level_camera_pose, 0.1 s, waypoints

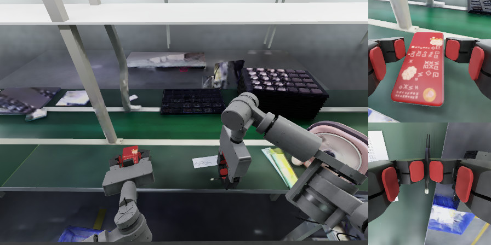R 183 752 422, 0 100 1, 13 1 -99, 2. L -271 723 544, -26 50 82, 96 4 28, 60. Base. Camera 1529, 0 68 74, 100 1 0
R546688356500600501513501401002 L432681386474550582596504528060 B500500500

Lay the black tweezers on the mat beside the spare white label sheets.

R550689356501600500521500402000 L432681386475550583596504526050
